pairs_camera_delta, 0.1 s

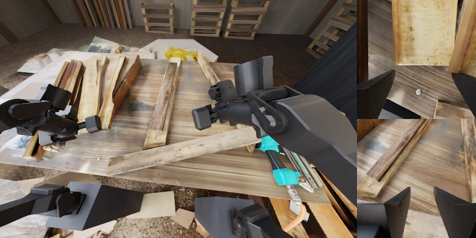R 116 -29 401, -25 -10 96, 93 -29 21, 35. L -399 65 475, -10 34 93, 93 -29 21, 86. Camera 536, 0 -59 -81

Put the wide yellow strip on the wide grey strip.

R: position x=+0 y=+0 z=+0 grip=+1 | L: position x=-8 y=-17 z=+11 rotation rx=+0.3 ry=-0.3 rz=-0.2 grip=-1
